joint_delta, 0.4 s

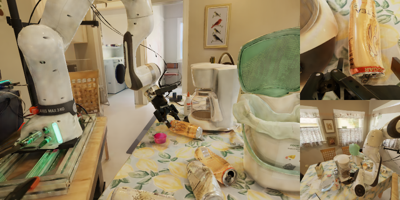R joints 13 36 16 -131 -91 127 -21, 473 125 36, 44 -54 -71, -76 -65 2, 78. Camera 260 -633 383, 12 96 -27, 99 -14 -4

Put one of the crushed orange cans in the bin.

R505520494510481496535500
